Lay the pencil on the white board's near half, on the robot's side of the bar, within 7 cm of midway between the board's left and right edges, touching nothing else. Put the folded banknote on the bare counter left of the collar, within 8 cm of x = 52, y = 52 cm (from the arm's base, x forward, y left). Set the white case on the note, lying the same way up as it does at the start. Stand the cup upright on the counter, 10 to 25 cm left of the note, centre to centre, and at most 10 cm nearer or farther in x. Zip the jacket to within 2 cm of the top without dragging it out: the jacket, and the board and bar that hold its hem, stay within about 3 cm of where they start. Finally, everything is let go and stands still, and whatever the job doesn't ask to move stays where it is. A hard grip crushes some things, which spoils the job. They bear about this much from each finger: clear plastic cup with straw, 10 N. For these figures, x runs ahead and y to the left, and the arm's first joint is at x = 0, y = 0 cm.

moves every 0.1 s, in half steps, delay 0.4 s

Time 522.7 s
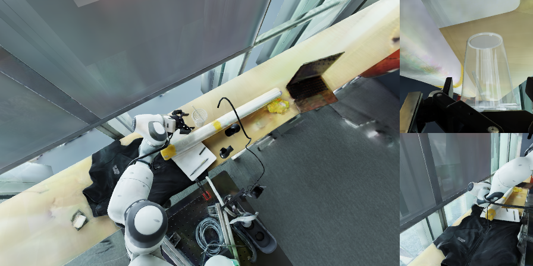C571 R495727348574560531461500592090e464636220

R505506511498496505500e518478521
R507508510496496506500e520476522
R509508509496498506500
R511504510497500508500
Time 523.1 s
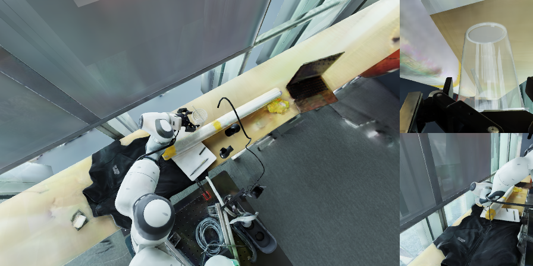C571 R501728351574559531461500592090e468636224

R509500511497500508500
R504500509497500508500
R499502507497500508500
R495502504497498508500e513474514
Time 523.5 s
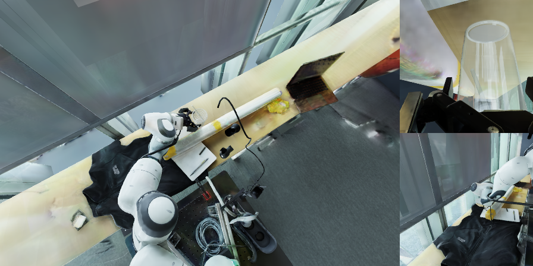C571 R503729352574559532460501592090e469636225

R493502503496498506500e510474513
R492502501497500508500
R492500501497500508500
R494498501499500507500
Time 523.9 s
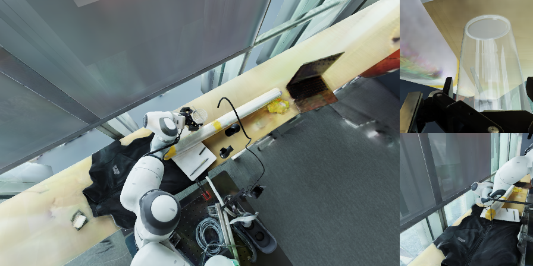C571 R505729353574559532460501592090e470636227

hold
hold
R502502495
R504504494
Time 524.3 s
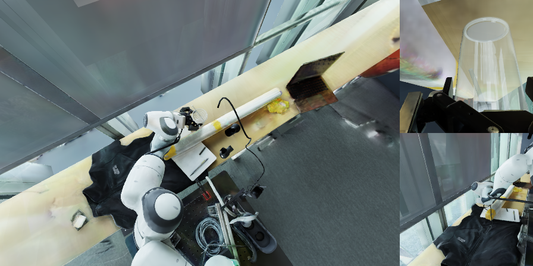C571 R504729354573561532460500592090e471634228

R505504496
R505502496
R504498498
R502498499
